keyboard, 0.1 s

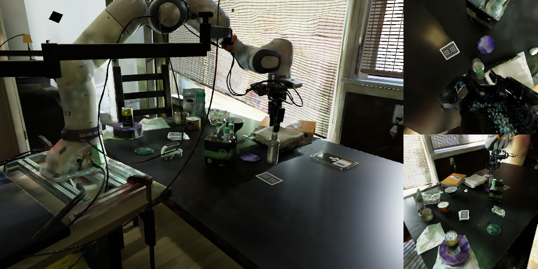R 305 380 1179, -1 100 0, -8 0 100, 57. Camera 545, 0 33 94, 100 -1 0

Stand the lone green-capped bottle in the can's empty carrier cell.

> a1 f1
